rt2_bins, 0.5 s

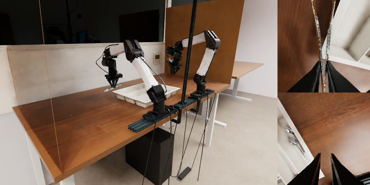R 269 -261 144, 26 -11 -96, -42 -91 -1, 21. L 439 239 92, -4 0 -100, -92 -40 4, 15. Camera -530 913 428, 69 -66 -31, -69 -72 0

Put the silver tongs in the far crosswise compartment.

0 128 128 128 128 128 128 195 114 72 126 128 130 98 255
